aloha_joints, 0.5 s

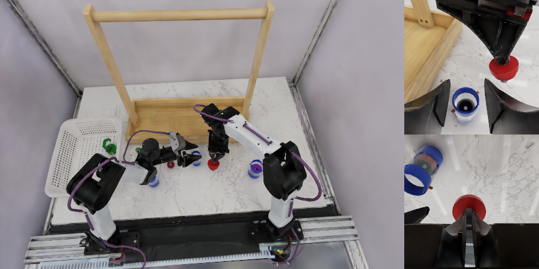R joints 30 107 88 -66 -3 40, 277 -97 110, 4 11 -99, -14 -98 -11, 7. L joints -33 108 39 63 43 3, 310 -27 114, 25 -97 -8, -97 -25 2, 45. Camera -105 -36 965, 50 -2 -87, -6 -100 -1
[-0.571, 1.889, 0.681, 1.106, 0.751, 0.058, 0.52, 0.530, 1.874, 1.544, -1.156, -0.054, 0.692, 0.08]

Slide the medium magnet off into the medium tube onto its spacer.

[-0.571, 1.889, 0.681, 1.106, 0.751, 0.059, 0.54, 0.262, 1.650, 1.303, -0.890, -0.429, 0.821, 0.00]
